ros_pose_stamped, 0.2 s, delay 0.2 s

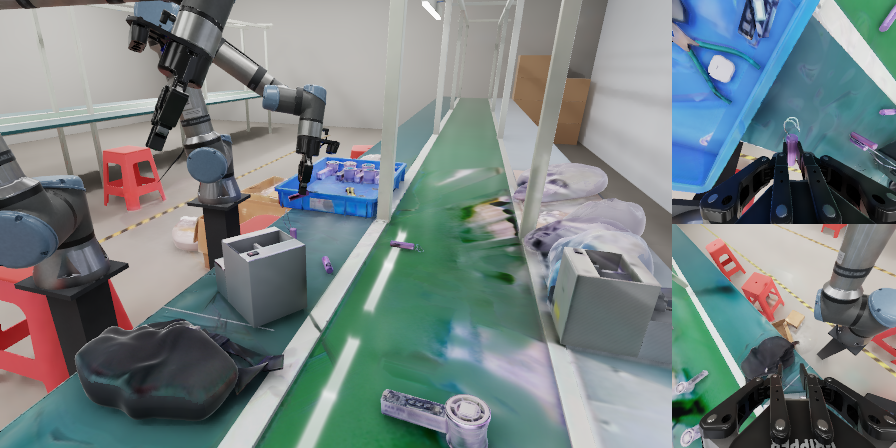R 330 -350 349, -21 -44 -87, -74 65 -15, 31. L 347 246 97, -4 -30 -95, 51 -83 24, 17. Camera 835 -917 477, -29 89 -36, 95 31 1
right_pose: {position: {x: 0.3305, y: -0.3496, z: 0.3488}, orientation: {x: 0.383, y: -0.888, z: 0.166, w: 0.192}}
right_gripper: {position: 0.0314}
left_pose: {position: {x: 0.3470, y: 0.2456, z: 0.0968}, orientation: {x: 0.954, y: 0.260, z: -0.057, w: 0.140}}
left_gripper: {position: 0.0171}

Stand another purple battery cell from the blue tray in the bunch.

right_pose: {position: {x: 0.3304, y: -0.3495, z: 0.3487}, orientation: {x: 0.383, y: -0.888, z: 0.166, w: 0.193}}
right_gripper: {position: 0.0318}
left_pose: {position: {x: 0.3480, y: 0.2398, z: 0.1327}, orientation: {x: 0.974, y: 0.086, z: 0.071, w: 0.198}}
left_gripper: {position: 0.0000}
